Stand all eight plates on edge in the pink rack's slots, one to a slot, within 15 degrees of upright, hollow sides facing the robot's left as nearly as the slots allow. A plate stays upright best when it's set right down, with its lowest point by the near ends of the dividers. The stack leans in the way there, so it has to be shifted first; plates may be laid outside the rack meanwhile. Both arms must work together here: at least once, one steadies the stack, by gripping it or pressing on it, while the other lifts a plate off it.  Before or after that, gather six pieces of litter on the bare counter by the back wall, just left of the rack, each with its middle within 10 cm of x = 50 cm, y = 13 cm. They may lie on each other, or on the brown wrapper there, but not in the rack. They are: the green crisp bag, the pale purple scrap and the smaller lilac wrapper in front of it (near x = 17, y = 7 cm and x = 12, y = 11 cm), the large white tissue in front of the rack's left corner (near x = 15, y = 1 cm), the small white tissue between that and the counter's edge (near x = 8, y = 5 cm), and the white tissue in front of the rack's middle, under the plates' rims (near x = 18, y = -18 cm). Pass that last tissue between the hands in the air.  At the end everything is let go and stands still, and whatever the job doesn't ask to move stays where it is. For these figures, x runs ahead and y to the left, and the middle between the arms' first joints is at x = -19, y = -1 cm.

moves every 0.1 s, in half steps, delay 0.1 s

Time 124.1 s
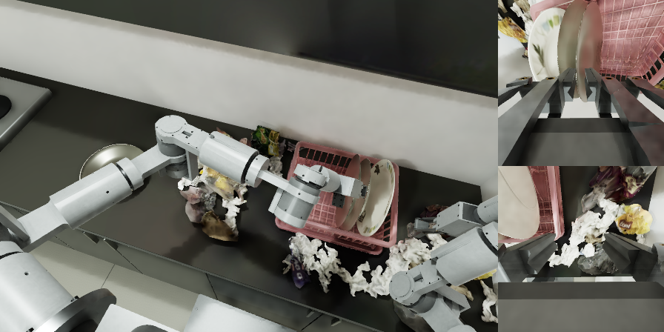C555 R622695324505599515595500469067e586671287 L573685357551578536418532547014e459624355

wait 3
L487482490
L476464482
L458458482502500502500
L443458488503498507500
L410484509505496521500
L383508527505496533500
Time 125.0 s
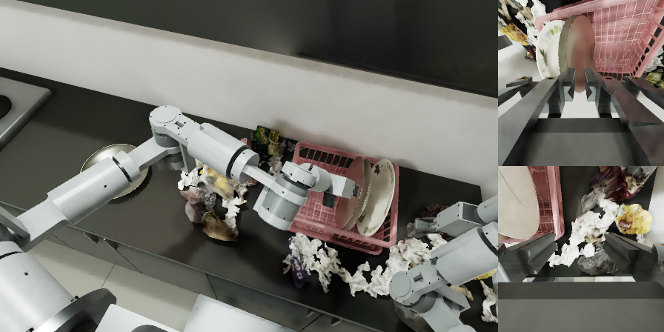C555 R622695324505599515595500469067e586671287 L561677354547580537416527547014e457620358

L369518535507496537507
L365520537509496538507
L364522535509496538506
L366526533507494537500
L364530531507494537500
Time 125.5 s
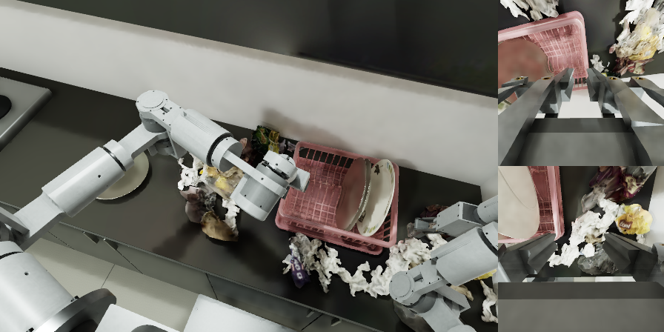C555 R622695324505599515595500469067e586671287 L526682362515588544411493544020e451615364

L364532529507496537500
L365538527507496537500
L367542525507496537500
L367546523507496537500
L370548521507494537500e473554508
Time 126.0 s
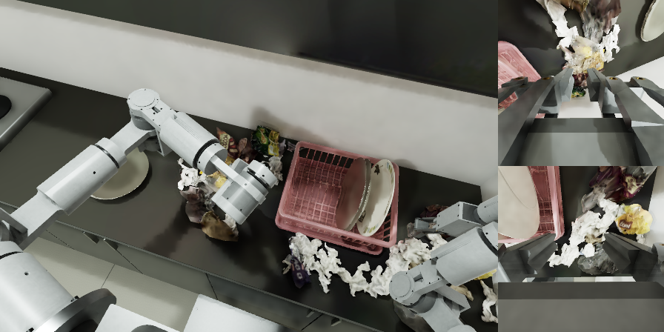C555 R622695324505599515595500469067e586671287 L489692370482585550417459539020e444619368

L370552519507496535500e469564506
L370558515507496535500
L371560513507496535500
L373560514507496535500
L373562514505496535500
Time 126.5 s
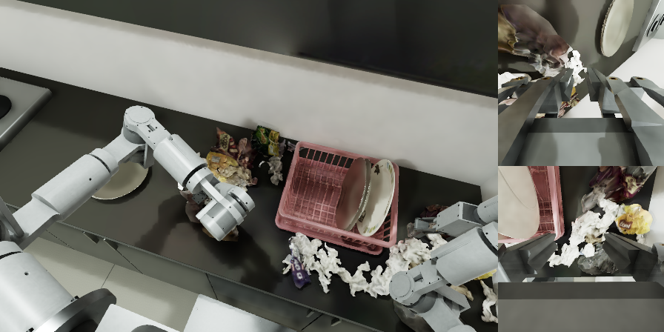C555 R622695324505599515595500469067e586671287 L454707375453570554435431533020e435634369

L375564512505496533500
L375566510507496533500e455572487
L376568508507496533500e456574483
L388564508504496529500
L399556512504496525500
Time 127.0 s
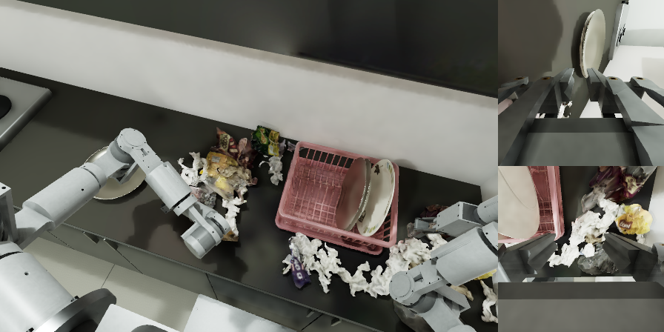C555 R622695324505599515595500469067e586671287 L420725378433548556459413526020e425650367

L421542517504498517500
L441532520501498510500
L463520519
L478512513
L484508512
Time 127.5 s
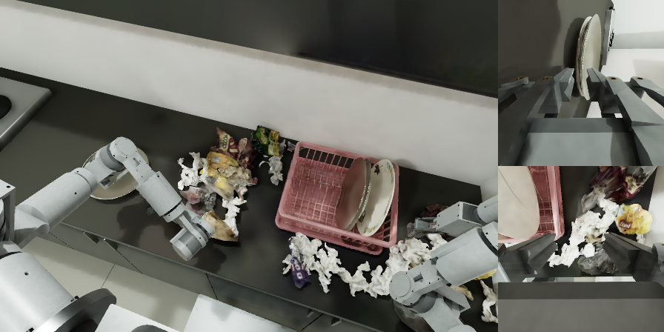C555 R622695324505599515595500469067e586671287 L404734383427539556469408523020e418656366

L486508510
L493504505
hold
hold
hold
